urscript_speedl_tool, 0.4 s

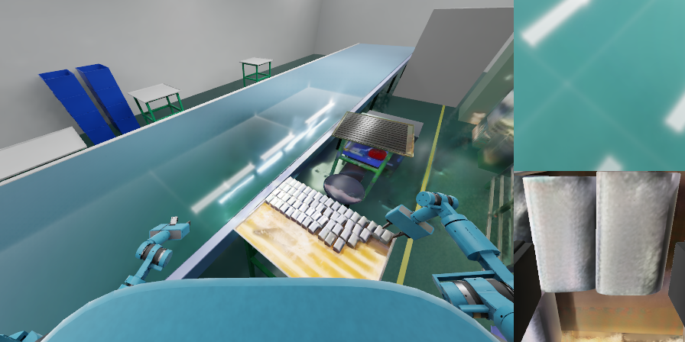R 640 830 432, -13 98 15, 64 20 -74, 49. L -417 809 477, -1 68 74, 100 0 1, 72. Base. Camera 905, -2 68 73, 100 3 0

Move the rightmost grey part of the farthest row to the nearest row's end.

speedl(in_tool([0.026, 0.021, -0.011, 0.00, 0.03, 0.04]), a=5) # right
rq_move(86) # right
speedl(in_tool([0.000, 0.000, 0.000, 0.00, 0.00, 0.00]), a=5) # left
rq_move(0) # left
set_base([0.000, 0.000, 0.000])
